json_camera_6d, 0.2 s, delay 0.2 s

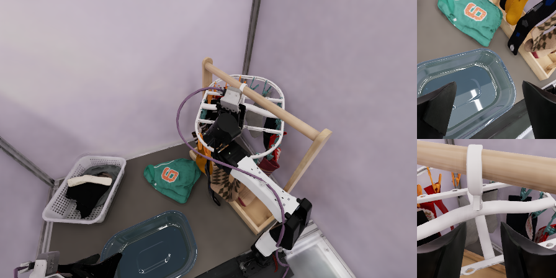R 108 -108 662, 51 -71 49, 86 37 -35, 41. L -293 332 512, 19 -53 83, 89 -27 -38, 86. Camera 916, 0 -68 -73
{"right": {"position": [0.108, -0.108, 0.662], "rotation": [-0.068, -0.596, -0.800, 0.860, 0.372, -0.350], "gripper": 0.041}, "left": {"position": [-0.293, 0.332, 0.512], "rotation": [-0.419, -0.806, -0.419, 0.888, -0.265, -0.376], "gripper": 0.086}}

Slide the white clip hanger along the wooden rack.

{"right": {"position": [0.107, -0.115, 0.659], "rotation": [-0.067, -0.580, -0.812, 0.869, 0.365, -0.333], "gripper": 0.040}, "left": {"position": [-0.293, 0.332, 0.512], "rotation": [-0.419, -0.806, -0.419, 0.888, -0.265, -0.376], "gripper": 0.086}}
